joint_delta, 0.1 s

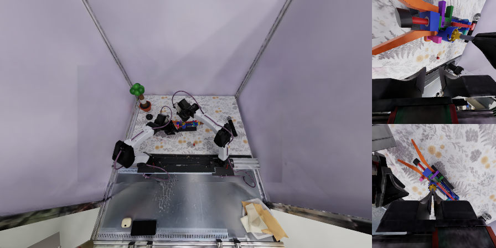R joints 45 112 109 -57 -2 -3, 318 24 186, 34 39 -86, 75 -66 0, 6. L joints -27 74 49 -29 23 -50, 232 88 128, 30 -59 -75, 15 -74 65, 36. Camera -175 -4 972, 50 0 -87, 1 -100 0

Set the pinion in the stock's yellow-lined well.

R499500478521497498494 L500500500500500500501
